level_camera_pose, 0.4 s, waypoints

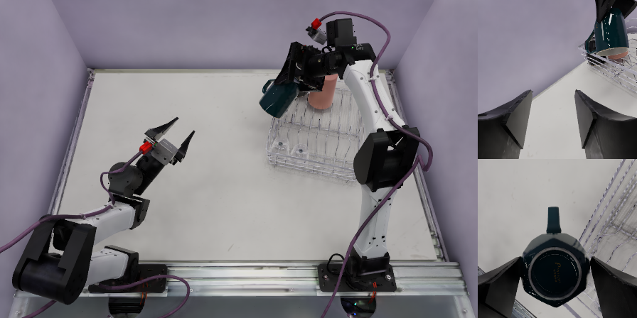R 145 734 659, -59 67 46, 79 58 18, 78. L -139 714 490, 61 -29 73, 78 37 -50, 50. Camera 968, 0 87 49, 100 -1 0
R536684415441567546579558518078 L465678373561471573578537450050

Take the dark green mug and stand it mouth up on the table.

R525679409417543535550585514037 L473670375578470555556573460050
